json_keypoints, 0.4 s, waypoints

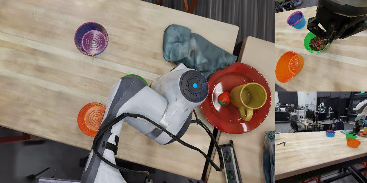R 487 -171 46, -2 23 -97, -2 -97 -23, 9. Camera 455 -133 823, 5 0 -100, 5 -100 0
{"arm": {"points": [489.1, -198.5, 162.9, 486.8, -157.0, 49.3, 486.2, -185.5, 42.7]}}

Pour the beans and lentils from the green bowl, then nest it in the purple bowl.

{"arm": {"points": [494.8, -197.9, 160.2, 495.8, -159.9, 45.9, 495.3, -179.5, 41.2]}}
